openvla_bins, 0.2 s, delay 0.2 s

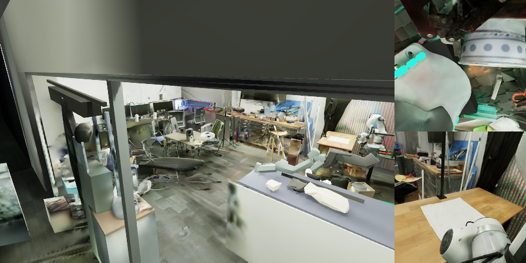R 3472 287 4094, 76 56 34, -41 -1 91, 68. Camera 1471, 0 -96 -29

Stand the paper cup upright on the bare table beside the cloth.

115 119 131 136 108 123 203
